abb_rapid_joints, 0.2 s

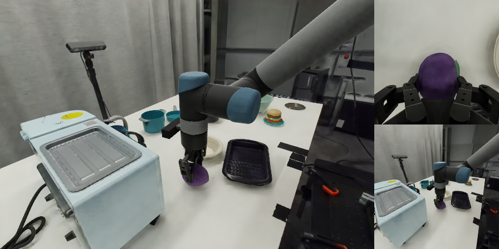R joints -182 -71 115 -135 -90 -6, 525 117 49, 0 0 -100, 6 -100 0, 52. Camera 288 501 446, 50 -74 -45, -84 -54 -3
MoveAbsJ [-182.0,-70.6,115.2,-134.6,-89.9,-5.7], vmax, fine, tool0;
g_MoveTo 51.6;

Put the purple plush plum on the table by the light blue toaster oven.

MoveAbsJ [-182.1,-70.4,115.3,-134.7,-89.9,-5.8], vmax, fine, tool0;
g_MoveTo 11.3;
